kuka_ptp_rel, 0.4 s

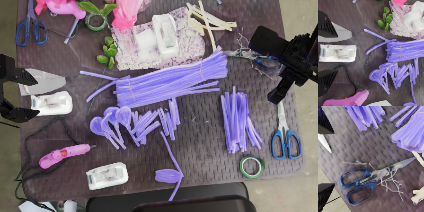R joints -85 -65 99 -113 -73 74 9, 377 -314 41, 0 0 -100, 82 -58 0, 93. L joints -34 79 -43 -110 18 22 -70, 382 301 109, 0 -42 -91, -100 -2 0, 65. Camera 155 23 1055, 18 -2 -98, -10 -99 0

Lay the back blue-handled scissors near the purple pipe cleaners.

R: PTP_REL {A1 -6.18, A2 3.85, A3 11.26, A4 3.87, A5 25.12, A6 -11.81, A7 24.61}
R: GRIP(94.1)
L: PTP_REL {A1 -0.56, A2 1.56, A3 0.77, A4 0.45, A5 1.08, A6 -1.07, A7 -1.36}
L: GRIP(65.5)
